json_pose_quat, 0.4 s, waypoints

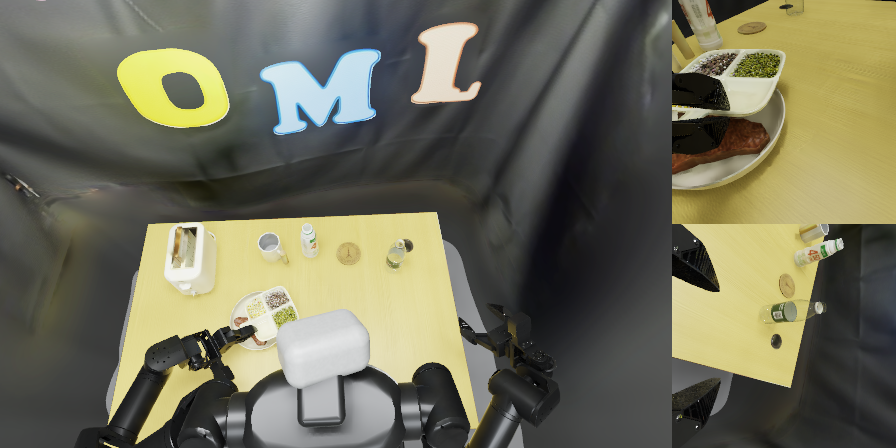R 270 -442 247, 77 31 -56, 37 -93 -1, 92. L 286 249 69, 36 -56 -75, -35 66 -67, 6. Camera -26 -30 1389, 47 -2 -88, -5 -100 -1
{"right": {"position": [0.270, -0.442, 0.247], "rotation": [0.093, -0.868, -0.167, -0.459], "gripper": 0.092}, "left": {"position": [0.286, 0.249, 0.069], "rotation": [0.111, -0.237, 0.904, -0.339], "gripper": 0.006}}

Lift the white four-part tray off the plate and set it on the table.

{"left": {"position": [0.321, 0.089, 0.069], "rotation": [0.142, -0.322, 0.876, -0.330], "gripper": 0.000}}
